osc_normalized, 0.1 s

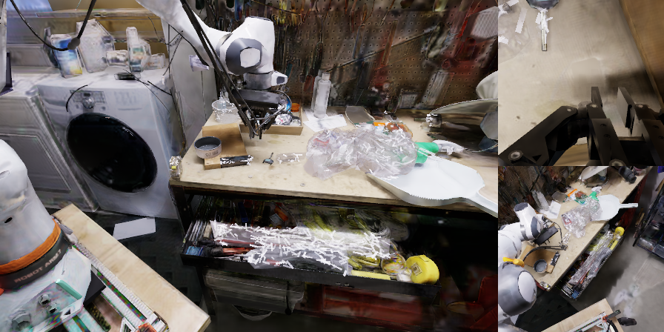R 631 -94 41, -1 0 -100, -30 95 1, 22. Camera 22 -509 453, 64 48 -59, 59 -81 -2

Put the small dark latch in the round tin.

[-0.054, -0.113, -0.007, 0.002, 0.004, -0.019, 0.49]
